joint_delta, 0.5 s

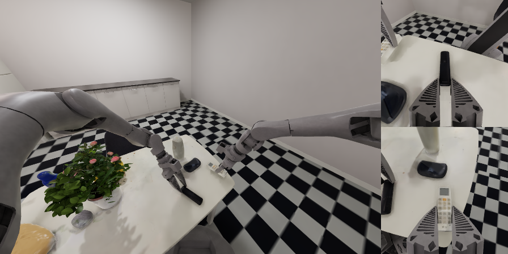R joints 46 -57 -123 -109 85 -42 -2, 502 -163 52, 22 26 -94, 78 -63 0, 45. L joints -49 27 155 -80 -49 -27 -39, 393 74 25, -29 -45 -84, -84 54 -1, 34. Base. Camera 49 24 678, 84 0 -54, 0 -100 0

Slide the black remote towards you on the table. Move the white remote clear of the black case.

R492488509485564499426490 L497527487472500540512489 B500500500
